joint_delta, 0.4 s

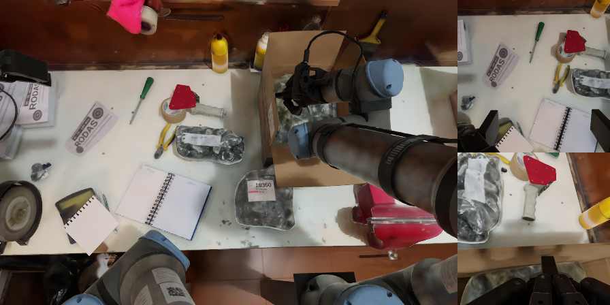R joints -79 -103 -128 -3 115 -71, 563 -172 280, 45 52 -73, 88 -14 44, 0. L joints -45 -55 -110 -84 71 40, 376 331 565, 48 2 -88, 1 -100 -2, 88. Camera 82 6 890, 44 -3 -90, -3 -100 2

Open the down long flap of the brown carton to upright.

R535496496520478531501
